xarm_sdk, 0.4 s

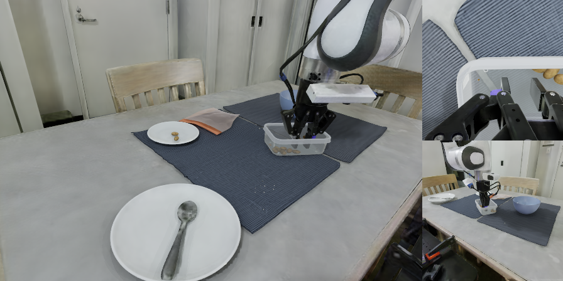R 472 -61 21, 1 0 -100, 54 84 0, 30. Camera 194 504 324, 66 -59 -47, -65 -76 5
arm.set_servo_cartesian([472.5, -60.7, 21.5, 179.9, 0.4, 147.6])
arm.set_gripper_position(288)

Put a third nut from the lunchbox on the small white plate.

arm.set_servo_cartesian([471.4, -50.4, 24.2, 180.0, 0.3, 147.6])
